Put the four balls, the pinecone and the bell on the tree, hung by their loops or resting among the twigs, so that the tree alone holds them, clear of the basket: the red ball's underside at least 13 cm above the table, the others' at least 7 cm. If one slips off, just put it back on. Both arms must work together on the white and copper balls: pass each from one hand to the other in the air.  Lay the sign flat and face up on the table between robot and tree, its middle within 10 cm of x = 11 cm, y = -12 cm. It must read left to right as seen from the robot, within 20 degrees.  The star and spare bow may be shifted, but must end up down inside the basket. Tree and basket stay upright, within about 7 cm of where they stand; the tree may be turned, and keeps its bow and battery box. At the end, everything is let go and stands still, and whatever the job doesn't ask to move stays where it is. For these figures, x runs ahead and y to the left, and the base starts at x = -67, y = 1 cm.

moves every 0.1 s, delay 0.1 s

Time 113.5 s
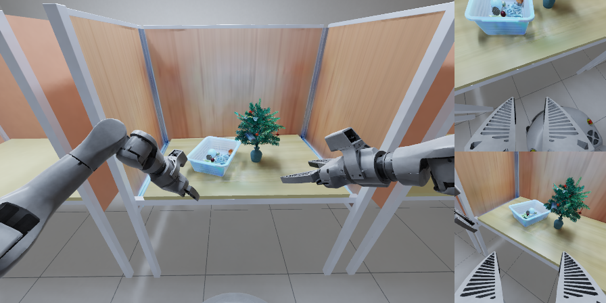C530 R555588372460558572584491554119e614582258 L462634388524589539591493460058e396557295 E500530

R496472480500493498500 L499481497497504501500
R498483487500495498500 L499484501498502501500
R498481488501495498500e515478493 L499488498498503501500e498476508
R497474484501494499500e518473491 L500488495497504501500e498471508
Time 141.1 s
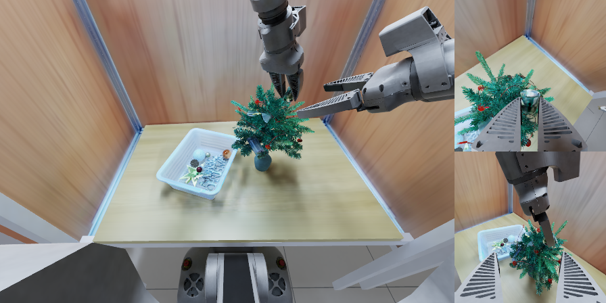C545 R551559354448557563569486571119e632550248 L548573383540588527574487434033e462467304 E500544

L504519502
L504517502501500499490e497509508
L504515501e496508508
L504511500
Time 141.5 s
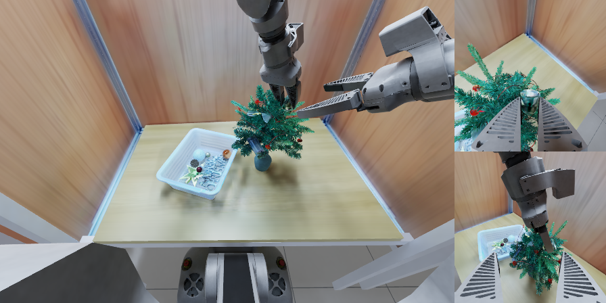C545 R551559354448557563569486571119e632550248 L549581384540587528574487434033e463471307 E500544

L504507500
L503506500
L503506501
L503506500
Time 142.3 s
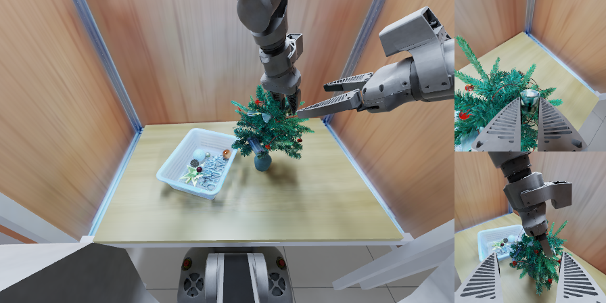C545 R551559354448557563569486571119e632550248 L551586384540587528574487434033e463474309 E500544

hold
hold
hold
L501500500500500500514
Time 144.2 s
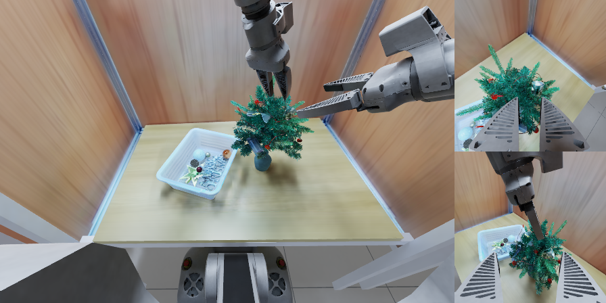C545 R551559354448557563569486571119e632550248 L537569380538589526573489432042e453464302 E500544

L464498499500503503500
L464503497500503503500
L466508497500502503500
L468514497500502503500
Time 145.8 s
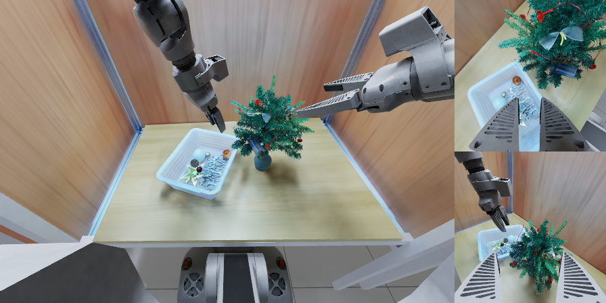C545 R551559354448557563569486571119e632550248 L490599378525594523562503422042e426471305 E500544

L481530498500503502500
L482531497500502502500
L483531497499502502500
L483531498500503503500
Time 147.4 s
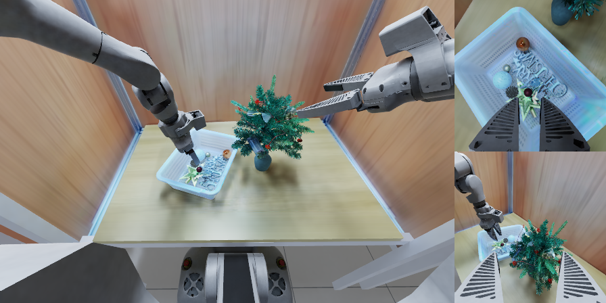C545 R551559354448557563569486571119e632550248 L465639379514597521552510415042e423491315 E500545

L498505500500501500500
L498505501
L498505501
L499505500500501501500
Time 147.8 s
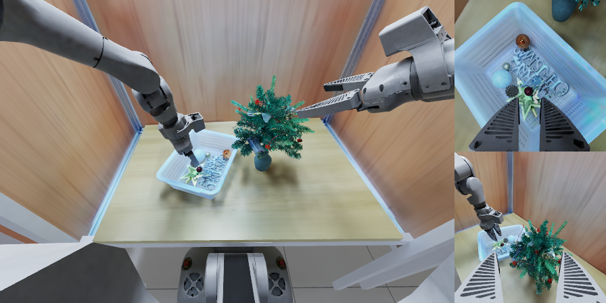C545 R551559354448557563569486571119e632550248 L464641379514597520552510415042e423492316 E500545

L499504500
hold
hold
hold
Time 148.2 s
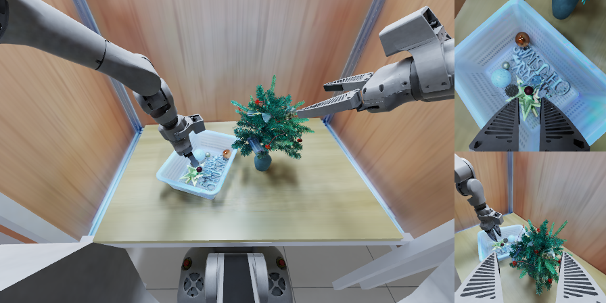C545 R551559354448557563569486571119e632550248 L464643379514597520551511415042e424494317 E500545

hold
L502514503
L504528506
L505527504
L505523504
L505521505
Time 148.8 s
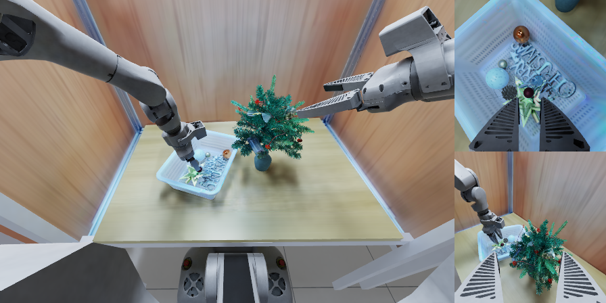C545 R551559354448557563569486571119e632550248 L464651380513597520551511415042e427500320 E500545

L505519503
L504515503
L503509503
L503507502
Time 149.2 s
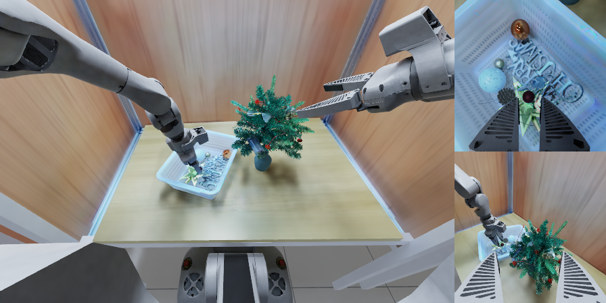C545 R551559354448557563569486571119e632550248 L465658382513597520551511415042e429505322 E500545

L504507502
L504506502
L503505502
L503505503
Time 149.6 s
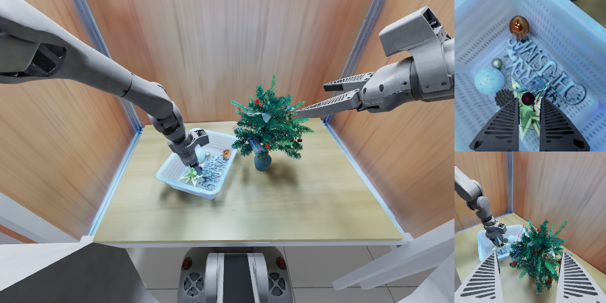C545 R551559354448557563569486571119e632550248 L465661382513597520551511415042e431508322 E500545

L503505502
L504504501
L503503501
L503501501
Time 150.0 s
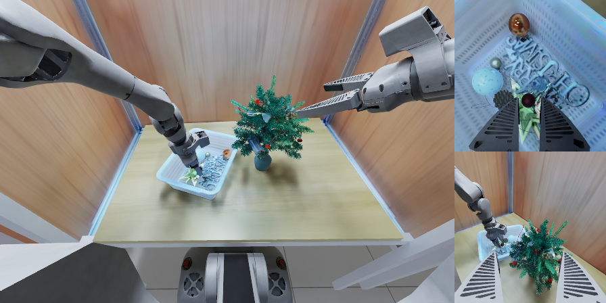C545 R551559354448557563569486571119e632550248 L466663383513597520551511415042e431510323 E500545

L503500501
L503499501
L502499501
L502499501
L502499501
L502499501
hold
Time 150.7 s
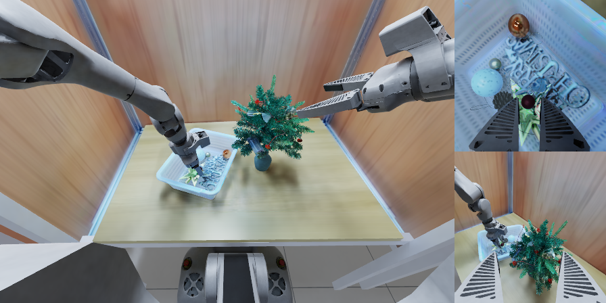C545 R551559354448557563569486571119e632550248 L466663383513597520551511415042e432510323 E500545

hold
hold
L500500500501500500475
L500500500501500500475
L500500499500500500490
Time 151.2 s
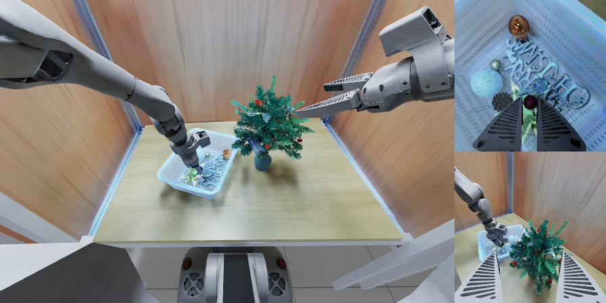C545 R551559354448557563569486571119e632550248 L467663383514597521551511415027e432510323 E500545

L499499500500500500493
L499499500500500500493
L499500500500500500493
hold
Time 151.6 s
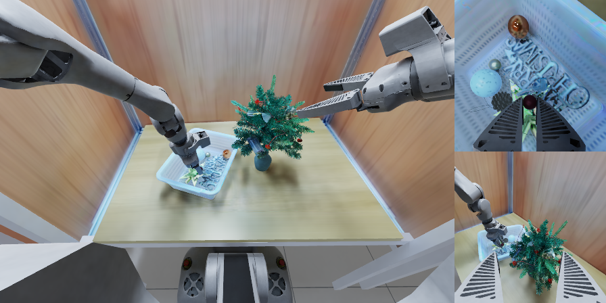C545 R551559354448557563569486571119e632550248 L467663383514597521551511415026e431509323 E500545

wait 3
L499482498
L497465495
L494452494
L492446494
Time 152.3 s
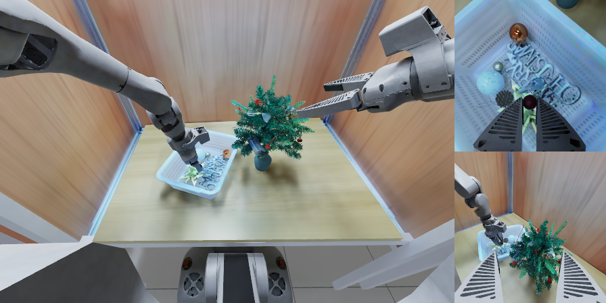C545 R551559354448557563569486571119e632550248 L466655381514597520550511414026e428503320 E500545

L496446500504500495490
L499448504507501491490
L503456509509501487490
L506462513511502485490
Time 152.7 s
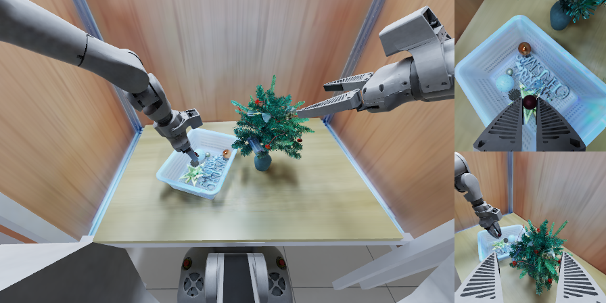C545 R551559354448557563569486571119e632550248 L465635381522594526550512414026e416491311 E500545

L506467513511502484490
L507467514510501484490
L507468516510501484490
L507469517510501485490
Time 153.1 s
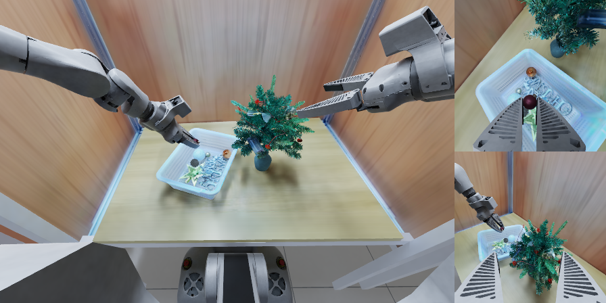C545 R551559354448557563569486571119e632550248 L468622386542582538550515414026e401491301 E500545

L507471518510501485490
L507472520511502485490
L508477519510502485490
L510479518509501485490
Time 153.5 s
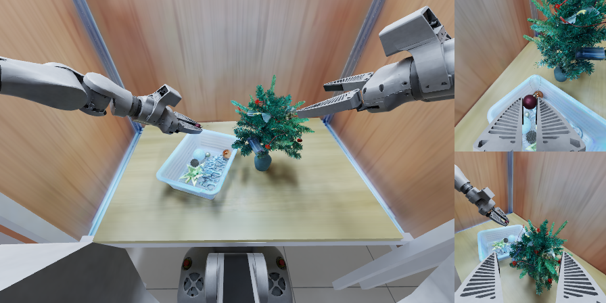C545 R551559354448557563569486571119e632550248 L471609394559565548550517415026e393498295 E500545

L513482517509501485490
L515485516510502485490
L518488514509502485490
L521491511508503486490
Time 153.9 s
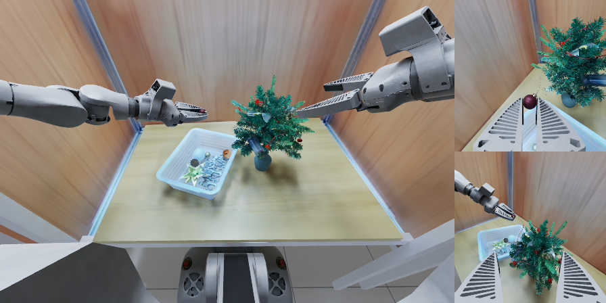C545 R551559354448557563569486571119e632550248 L477598403572542555552519417026e392507297 E500545

L519495507507502489490
L515501503505501492490
L511501503503501493490
L509500504502501495490
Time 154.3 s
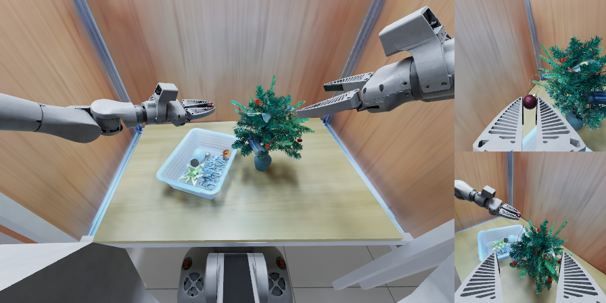C545 R551559354448557563569486571119e632550248 L484594406579525556552520417026e396516303 E500545

L505502501
L505501501501500497490
L505499502502500497490
L505501501501500497490
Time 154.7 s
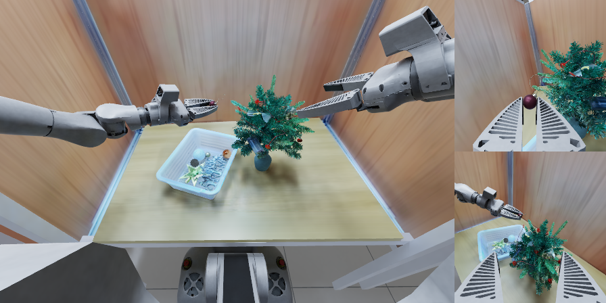C545 R551559354448557563569486571119e632550248 L487593407581519556552520417026e398520305 E500545

L505499502501500497490
L505499502501500497490
L505500502501500498490
L503501502
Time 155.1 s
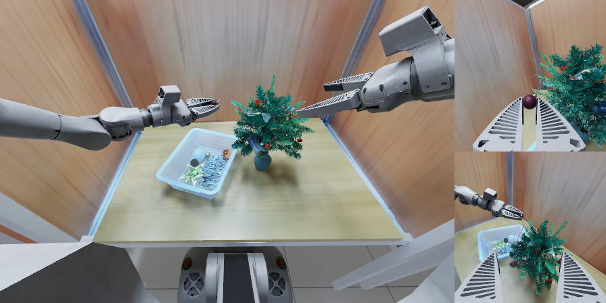C545 R551559354448557563569486571119e632550248 L489592408582515556553520418026e400522307 E500545

L501501501
hold
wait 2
L506506500500499499490
L512510499
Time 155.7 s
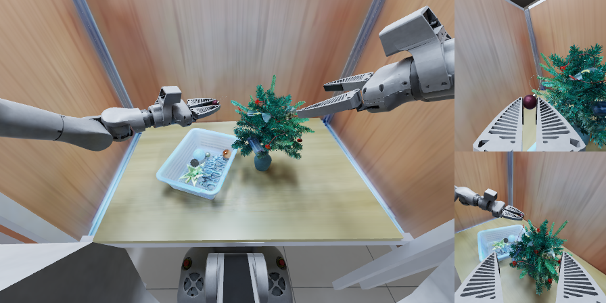C545 R551559354448557563569486571119e632550248 L489592408581514556553520418026e400523307 E500545

L517513495
L517512495
L512507496
L511505495
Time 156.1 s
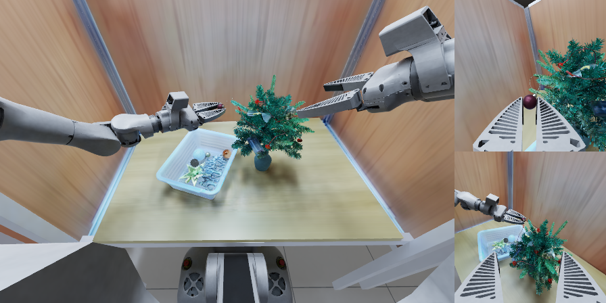C545 R551559354448557563569486571119e632550248 L494597407581514557554520418026e403526309 E500545

L511505495
L512506495
L509506495
L508505496
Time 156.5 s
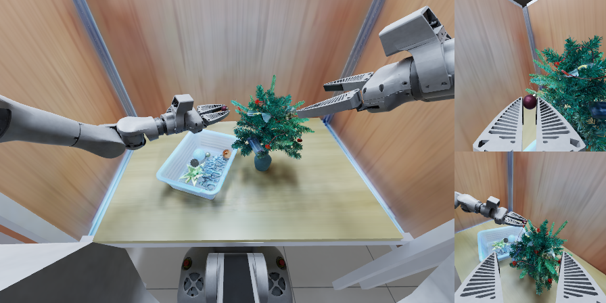C545 R551559354448557563569486571119e632550248 L498598406581514557554520418026e404527310 E500545

L507504496
L506504496
L506504497
L506504497
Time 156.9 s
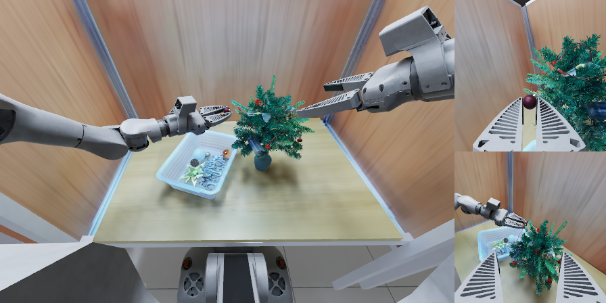C545 R551559354448557563569486571119e632550248 L500599405581514557554520418026e405527311 E500545

L505503497
L503502497
L502502498
L501502499
